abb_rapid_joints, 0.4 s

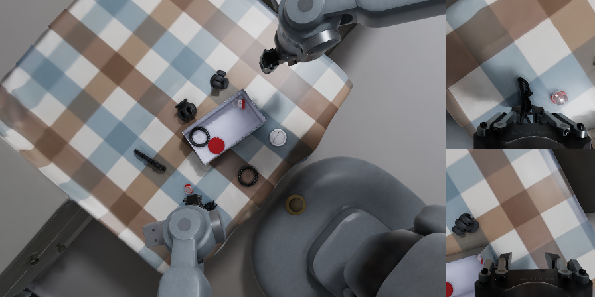R joints -8 47 -53 85 146 -14 65, 432 -203 112, 0 1 -100, -50 -86 -1, 53. L joints 25 -52 48 -83 -144 -14 -59, 360 172 12, 4 -3 -100, 81 -59 5, 17. Camera 373 57 952, 4 -4 -100, -76 -65 0
T_ROB_R: MoveAbsJ [-7.5,47.2,-53.3,84.6,146.2,-13.6,65.3], vmax, fine, tool0;
T_ROB_R: g_MoveTo 52.6;
T_ROB_L: MoveAbsJ [24.6,-51.6,48.3,-83.2,-144.1,-13.9,-58.6], vmax, fine, tool0;
T_ROB_L: g_MoveTo 17.2;

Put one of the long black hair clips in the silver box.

T_ROB_R: MoveAbsJ [-7.5,47.2,-53.3,84.6,146.2,-13.7,65.4], vmax, fine, tool0;
T_ROB_R: g_MoveTo 53.4;
T_ROB_L: MoveAbsJ [22.2,-49.3,47.9,-89.5,-144.5,-14.6,-62.9], vmax, fine, tool0;
T_ROB_L: g_MoveTo 0.0;
